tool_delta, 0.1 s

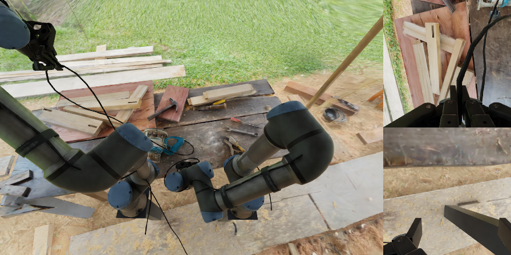R 7 973 257, 28 93 25, 95 -30 7, 87. L -506 410 537, -2 95 32, 2 32 -95, 7. Camera 1773, -1 84 54, 100 1 0

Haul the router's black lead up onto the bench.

R474502514496506499500 L500500500500500500493
